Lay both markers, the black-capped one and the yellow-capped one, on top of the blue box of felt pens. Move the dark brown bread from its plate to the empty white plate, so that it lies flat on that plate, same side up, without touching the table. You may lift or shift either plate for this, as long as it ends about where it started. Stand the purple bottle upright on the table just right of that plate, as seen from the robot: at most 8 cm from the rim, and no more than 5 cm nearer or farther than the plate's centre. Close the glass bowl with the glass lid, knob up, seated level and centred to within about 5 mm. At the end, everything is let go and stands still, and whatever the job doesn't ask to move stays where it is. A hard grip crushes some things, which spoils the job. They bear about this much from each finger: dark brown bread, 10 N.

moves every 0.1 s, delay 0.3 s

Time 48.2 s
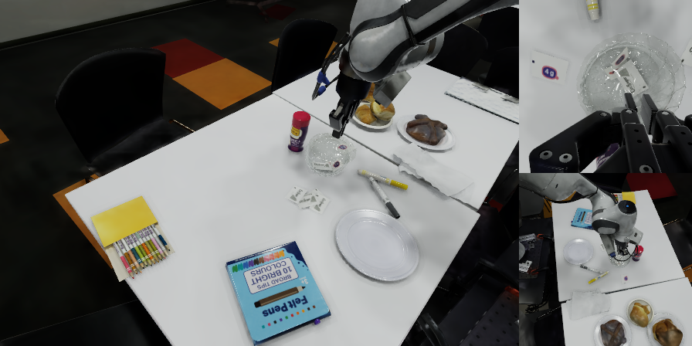C545 R561623409499600499438499422013e614492325

R497511509
R497512509
R497511508
R497509508
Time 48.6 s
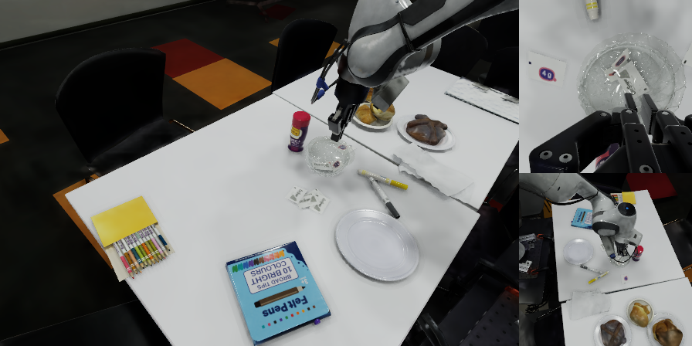C545 R560625409499600499438498422013e614493326

R497507508
R498506507
R498506507
R498506507
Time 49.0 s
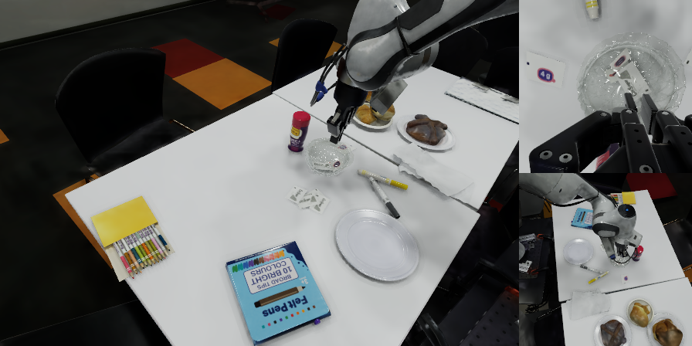C545 R560627409499600499438498422013e613494327

R498506507
R498506506
R499505504
R500504502
R501502501
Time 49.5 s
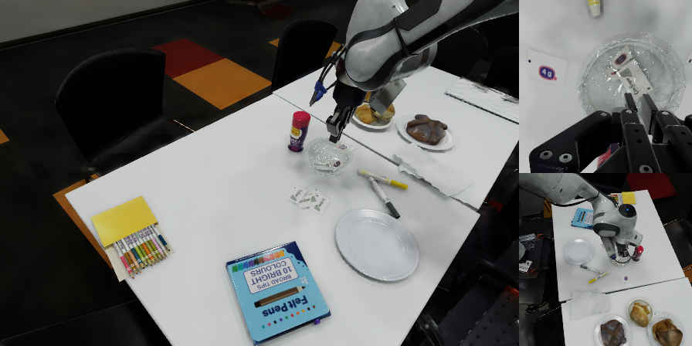C545 R560627410499600500439500421013e612495327

R502502500
R502502499
R502502499
R502502498
